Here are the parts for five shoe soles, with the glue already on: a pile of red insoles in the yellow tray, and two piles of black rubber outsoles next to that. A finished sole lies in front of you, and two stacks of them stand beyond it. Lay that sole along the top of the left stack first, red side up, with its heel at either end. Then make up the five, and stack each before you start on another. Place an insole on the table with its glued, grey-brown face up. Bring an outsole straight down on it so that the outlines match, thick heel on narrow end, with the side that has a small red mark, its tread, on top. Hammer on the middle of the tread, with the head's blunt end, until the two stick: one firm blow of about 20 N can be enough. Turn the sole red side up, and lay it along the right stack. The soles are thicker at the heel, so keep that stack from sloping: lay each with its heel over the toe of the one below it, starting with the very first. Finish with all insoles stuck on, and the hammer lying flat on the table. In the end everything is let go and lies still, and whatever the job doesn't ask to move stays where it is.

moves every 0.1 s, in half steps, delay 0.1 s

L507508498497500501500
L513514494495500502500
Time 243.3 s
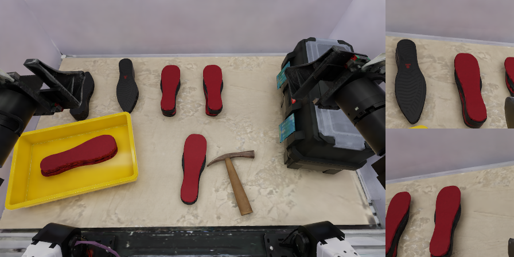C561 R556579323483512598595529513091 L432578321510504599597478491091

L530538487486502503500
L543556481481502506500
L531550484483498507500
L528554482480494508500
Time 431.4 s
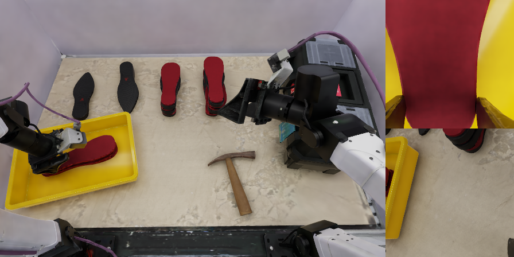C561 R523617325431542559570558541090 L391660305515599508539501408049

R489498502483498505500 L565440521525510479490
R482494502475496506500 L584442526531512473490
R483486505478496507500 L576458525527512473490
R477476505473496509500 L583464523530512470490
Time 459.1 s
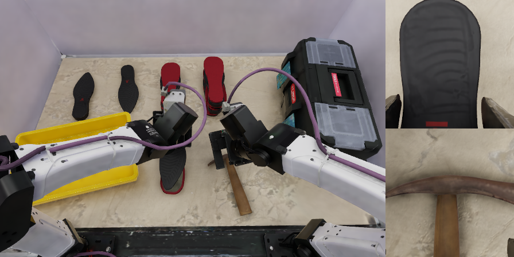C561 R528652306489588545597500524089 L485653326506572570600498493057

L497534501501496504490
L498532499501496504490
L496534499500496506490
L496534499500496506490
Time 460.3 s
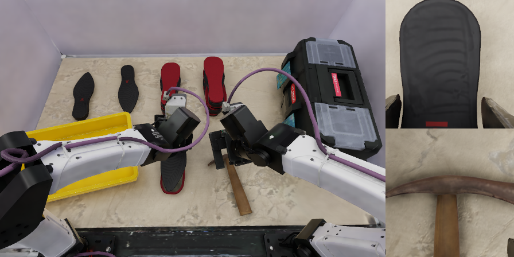C561 R528652306489588545597500524089 L485658326503572570600500496057

R499518502500500500475 L500506500
R499542502500500500482 L500516500
R496554505 L501524498
R494550511 L500524500
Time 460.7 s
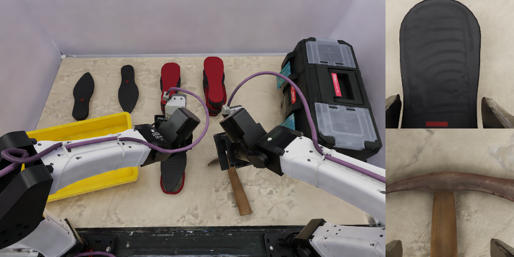C561 R530658305491590543597498524065 L485659326503572570600500496057

R490540516505502504500 L500524500
R484528520508502507500 L502520501
R484524520508502507500 L502518501
R488524517509502505500 L502518501
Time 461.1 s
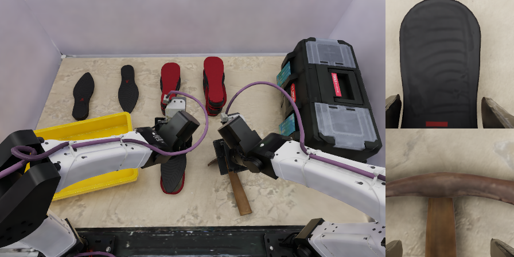C561 R530665305491590543597498524065 L484661326503572570600500496057

R490518516507502505500 L502516501
R490514516507502505500 L501514503
R490512516506502506500 L501512503
R489514513505502504500 L500514500
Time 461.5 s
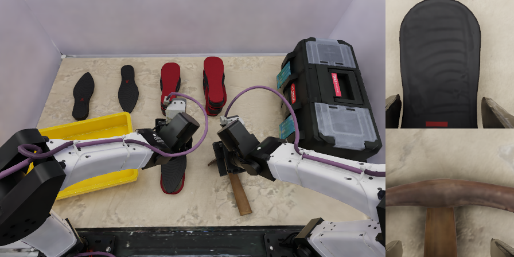C561 R530668305491590544597498524065 L485663326503572570600500496057

R491516512505502504500 L500514500
R491510512505502504500 L500512500
R492504510505502504500 L500510500
R491498512505502504500 L500508500
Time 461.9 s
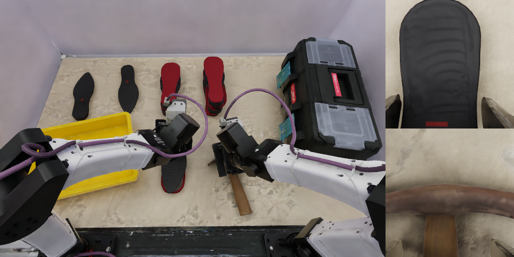C561 R530670305491589544597498524065 L485664326503572570600500496057

R491498512505502504500 L500506500
R492498510503502503500 L500506500
R493498508 L500504500
R494498506
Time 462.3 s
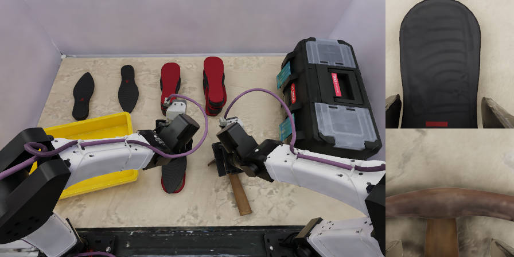C561 R529670306491589544597498524065 L485665326503572570600500496057

R494498506
R494498504
R496498505
R499496504
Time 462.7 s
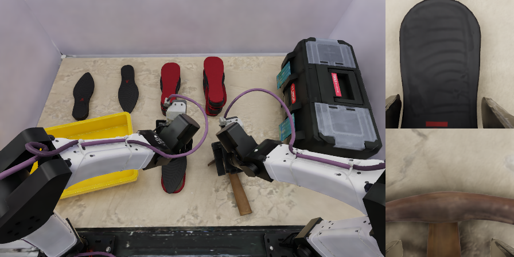C561 R529670306491589545597499523065 L485665326503572570600500496057

R499496502
R497496501
R497496501
R499496502
R499496502
R497496501
R497496501
R497496501
R499496502501500503460 L500500500500500500534
R499496502501500503460 L500500500500500500534
R499498502501500503460 L500500500500500500532
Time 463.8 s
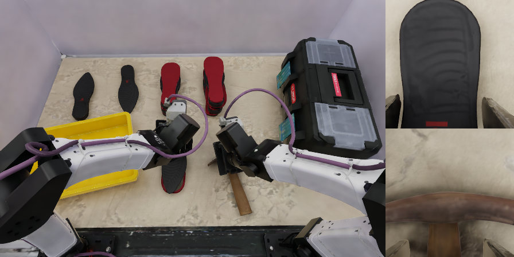C561 R529670306491589545597499523027 L485665326503572570600500496087

R497498501501500503473
R499498502502500501477
R499498502502500501478
R499498502502500501478
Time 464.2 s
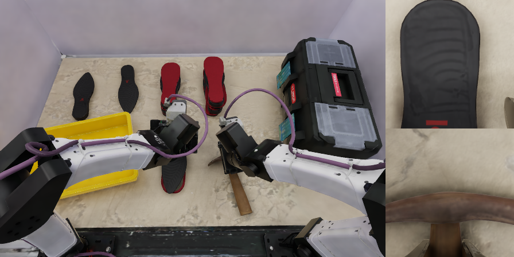C561 R529670306490589545597499523023 L485665326503572570600500496090

L500496500
L500490500
L500478500
L500464500
R499494502 L500442500
R499490502 L503420503
R499480502 L497406501506506494500
R499468502 L489400496509512493500
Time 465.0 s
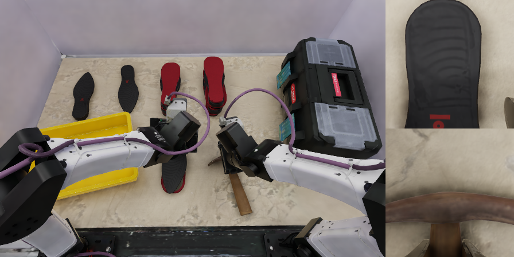C561 R529670306490589545597499523023 L485660326502572569600501496090

R497452503501500503490 L473410486512522491500
R492440505 L461424478512534491500
R480432510500498513490 L445442470513544492500
R471430511499496521490 L444446473516550491500
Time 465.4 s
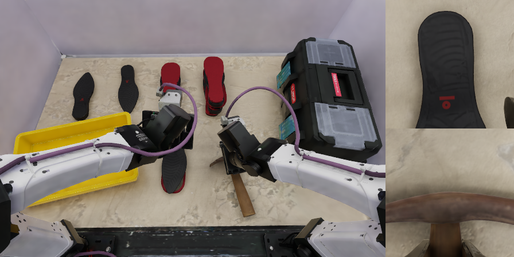C561 R529665305491589544597499523023 L479648323513568572599497485090

R457434506492494533490 L452440474522556487500
R451440501487492542490 L460436475525562484500
R439442499484490550490 L465434474527564484500
R428440500484488556490 L466436471527566484500
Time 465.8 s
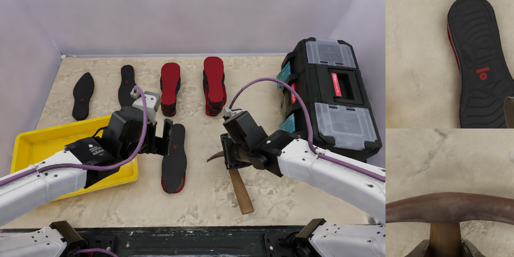C561 R525659305475589539596516523023 L466640320534559573593493463090

R420436499487488561490 L469438468527568484500
R415428501487486565490 L471442462526570486500
R411422504488486568490 L473446456526572486500
R406416508491486571490 L474450448524574487500
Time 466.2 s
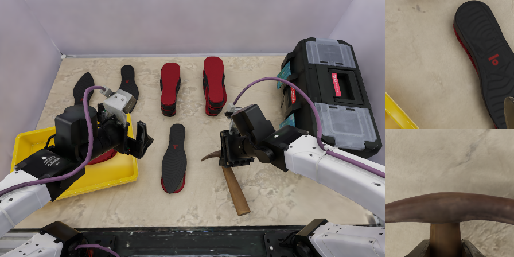C561 R520656304459586530591536522023 L458632319551548571583492445090

R402412512493486574490 L474456442522576487500
R400410513492486576490 L474458435522578487500
R402410512492484576490 L479452433523580485500
R406412507489482577490 L481438434525582484500
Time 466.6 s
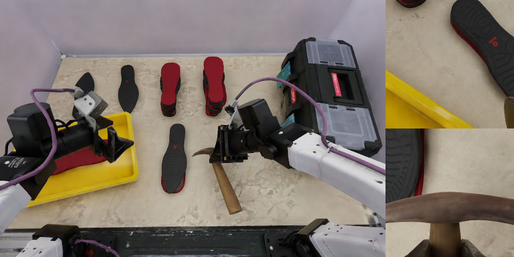C561 R511649304437574525578559520023 L448628315568541560568494427090

R408418501487482576490 L488432440528576482500
R412422496486480576490 L492442440525570479500
R416424491486480576490 L505458438518556479500
R419424488486478574490 L514462443513544477500
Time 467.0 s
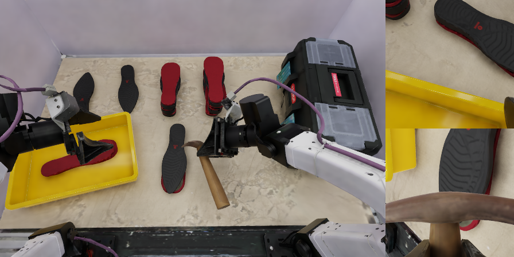C561 R501643306419556520559579517023 L441622312583535543546500411090

R438430488491480561490 L522464451510530478500
R443426488494480557490 L524464464509520480500
R449426488497480554490 L520466473507512481500
R452432485498478552490 L517466483504506482500
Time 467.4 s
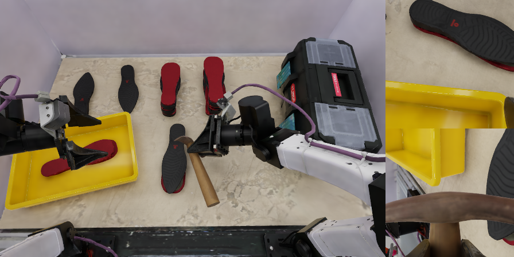C561 R495638307409539517541591511023 L442622308588533534535503406090

R460442481500478542490 L515466488504504482500
R464446476501478539490 L513466492502502482500
R466444475502478535490 L511468493504502484500
R469448474502478535490 L508474495503502486500
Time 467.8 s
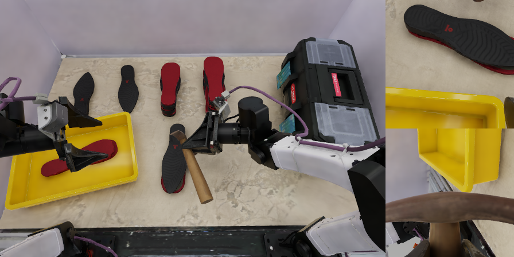C561 R491634308405526515527596508023 L443619306590528533534502406090

R471454475503480533490 L508482496502502490500
R479460475503480527490 L505490498500500494500
R482462474506482525490
R481462476506482524490
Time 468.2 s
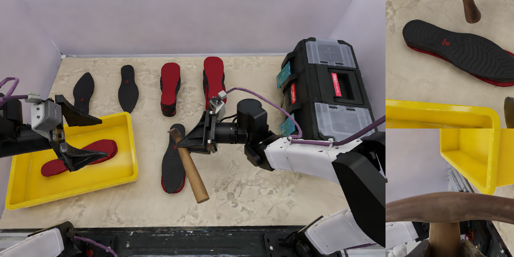C561 R489632307403519513520598506023 L444617306591525533533502406090

R485466477507482522490
R487472476507482517490
R492474476508484513490
R494474476509484512490 L500504500
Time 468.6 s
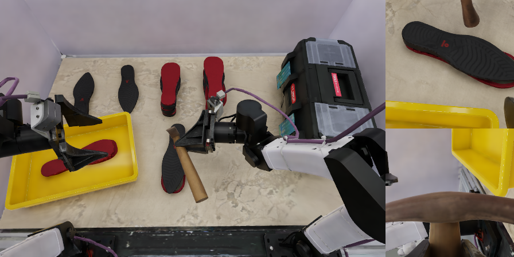C561 R487631307402515512516599506023 L444617306591524533534501406090

R493476478509486512490 L500504500
R494478476509486512490 L500506500
R493480478509486510490 L501506498
R495486485508490507490 L501508498
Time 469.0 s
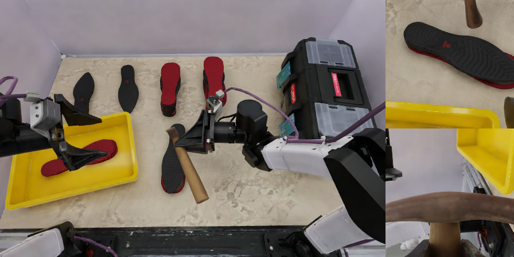C561 R487629305401512507512599509023 L444617306591524533534502406090

R498492493505494504490 L501508496
R500496500 L501508496
R501498504 L501506498
R500500506
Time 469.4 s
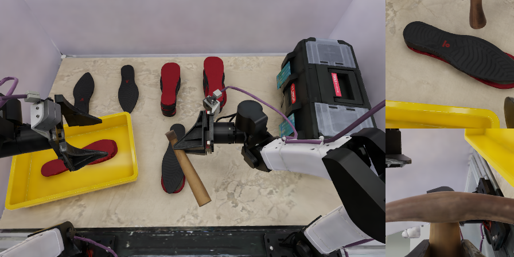C561 R486628304401510505510599511023 L444617306591524533534501406090

R500502506
R500502506
R500502506
R500502506
R500502506
R500502506
R500502506
R501500504
hold
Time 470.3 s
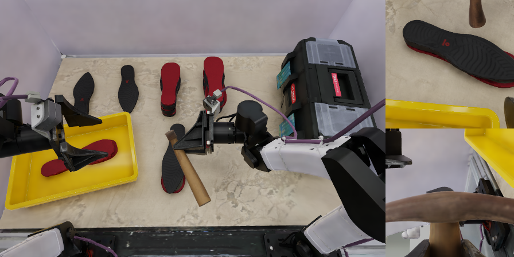C561 R486628304401510505510599511023 L444617306591525533534501406090

hold
hold
hold
hold
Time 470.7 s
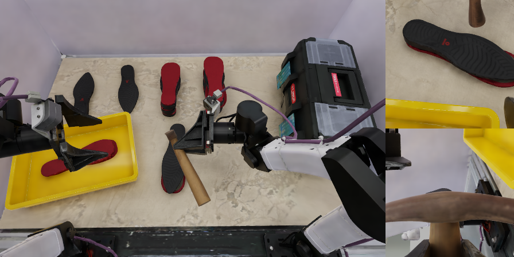C561 R486629304401510506511599510023 L443618306591525533534501406090

hold
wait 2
R499526502502504501490
R501556503503508499490
R502586505504512495490
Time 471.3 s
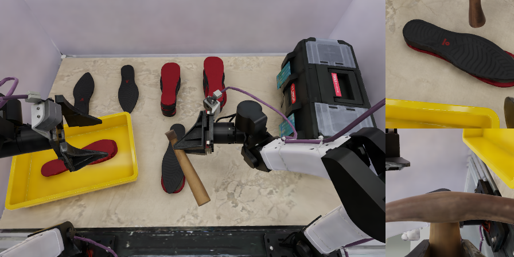C561 R486630305401510507511599510023 L443618306591525533534501406090

R504580499502510494490
R512576490503506497490
R517566483509502503490
R523572477512500507490
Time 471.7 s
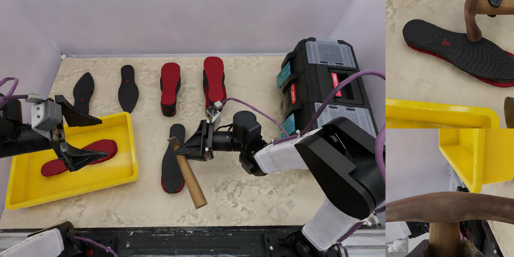C561 R487643305402515511516599506023 L443618306591525533534501406090

R523566477509498503490
R507512488
R490464503490502492490
R490416505487504489490
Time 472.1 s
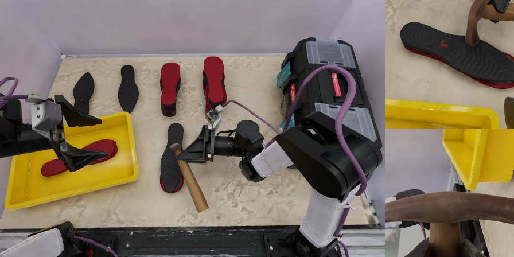C561 R488644304401509509510598514023 L443618306591525533534501406090

R493372508490504492490
R470388519
R448432532
R452522527491500495490
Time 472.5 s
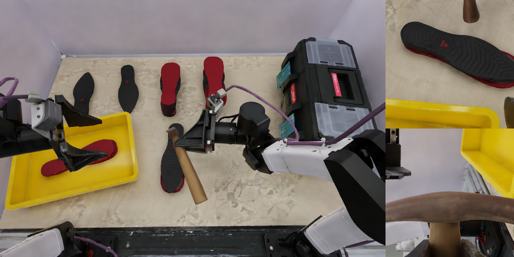C561 R485623307401507511509598517023 L443618306591525533534501406090

R472592513484500490490
R494622500486502491490
R500590494
R510570484
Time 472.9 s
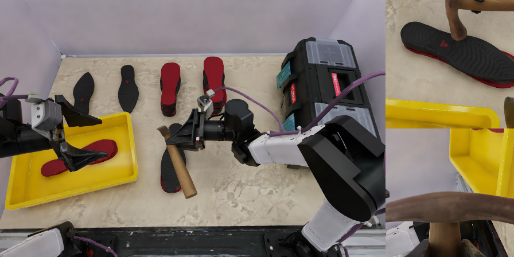C561 R481640310402517511517598505023 L443618306591525533534501406090

R516556480510498508490
R521562476514498509490
R523564478507498505490
R507514488
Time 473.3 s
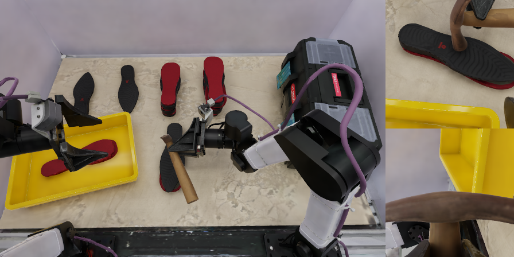C561 R482644308401508510510598515023 L443618306591525533534501406090

R489464502490502492490
R488416504485502488490
R492372505488504491490
R489388471
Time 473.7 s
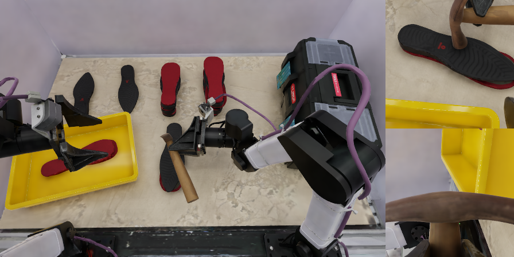C561 R482637310402513511514599510023 L443618306591525533534501406090

R487430436
R487488423
R495556439489498494490
R503588469489502494490
